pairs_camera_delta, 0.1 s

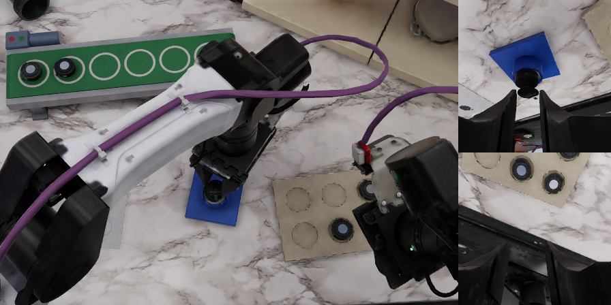R 210 126 742, -17 6 98, 87 -46 18, 43. L -14 40 827, -1 36 93, 84 51 -19, 23. Camera 853, 1 -35 -94

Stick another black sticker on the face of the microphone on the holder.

R: position x=+0 y=+0 z=+0 grip=+1 | L: position x=-2 y=-1 z=+1 rotation rx=+0.0 ry=+0.0 rz=+0.2 grip=-10
